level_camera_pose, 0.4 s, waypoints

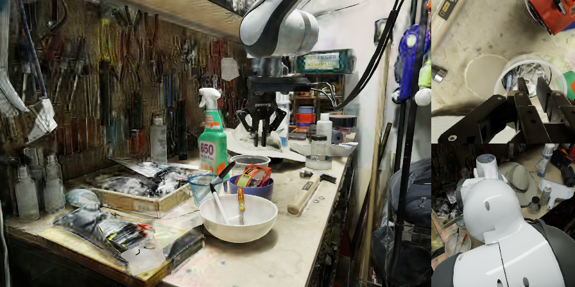R 116 145 783, -2 100 9, -99 -1 -14, 18. Camera 266, 0 19 98, 100 2 0
R529536446498600509401499486018

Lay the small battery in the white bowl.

R528543455498599510401500485018
